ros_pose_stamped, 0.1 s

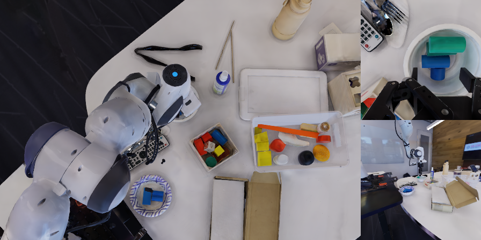R 600 161 91, 0 0 -100, 71 70 -1, 71. Camera 404 -88 1428, 12 14 -98, 76 -64 0
pose: {position: {x: 0.5996, y: 0.1613, z: 0.0909}, orientation: {x: -0.386, y: -0.923, z: 0.002, w: 0.001}}
gripper: {position: 0.0710}

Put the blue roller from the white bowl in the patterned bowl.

pose: {position: {x: 0.6086, y: 0.1638, z: 0.0747}, orientation: {x: -0.384, y: -0.923, z: 0.000, w: -0.001}}
gripper: {position: 0.0713}
